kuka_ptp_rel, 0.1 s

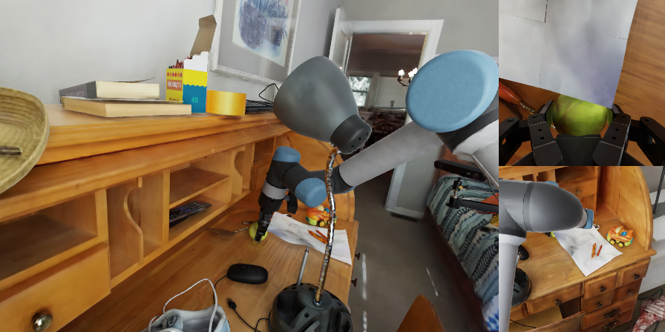R joints -213 -41 82 -145 -87 128, 730 -297 206, 24 -9 -97, -32 93 -17, 60. Camera 459 477 645, 38 -89 -26, -91 -41 10

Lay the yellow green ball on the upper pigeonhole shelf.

GRIP(19.9)
